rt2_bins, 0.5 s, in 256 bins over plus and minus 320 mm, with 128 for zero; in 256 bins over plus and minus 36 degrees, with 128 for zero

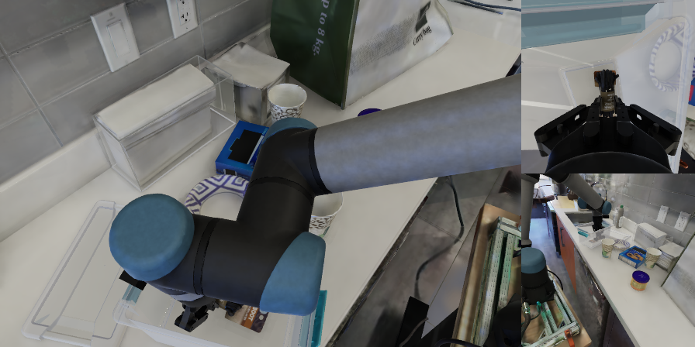R 428 375 48, 7 -19 -98, 36 -91 21, 23. Camera 223 471 607, 46 -44 -77, -69 -72 0

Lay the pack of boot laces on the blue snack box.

0 128 128 128 128 128 128 255
